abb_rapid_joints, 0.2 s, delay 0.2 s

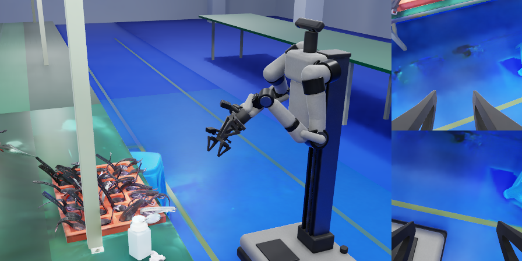R joints 42 49 17 -134 34 46 -4, 367 -286 -85, 56 13 -82, 21 -98 -2, 90. L joints 6 15 -6 -149 35 88 19, 497 111 172, 70 -23 -68, -31 -95 0, 38. Torso joints 607. Base. Camera 1227 1734 834, -33 -88 -34, -94 35 0
T_ROB_R: MoveAbsJ [41.9,49.4,16.6,-133.7,34.3,45.7,-3.8], vmax, fine, tool0;
T_ROB_R: g_MoveTo 89.5;
T_ROB_L: MoveAbsJ [6.2,15.2,-5.8,-149.1,35.4,88.4,19.3], vmax, fine, tool0;
T_ROB_L: g_MoveTo 38.5;
Set_torso [607.1];
Set_base [0.0,0.0,0.0];

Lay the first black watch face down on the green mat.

T_ROB_R: g_MoveTo 89.4;
T_ROB_L: g_MoveTo 37.8;
Set_base [19.8,-3.2,0.0];
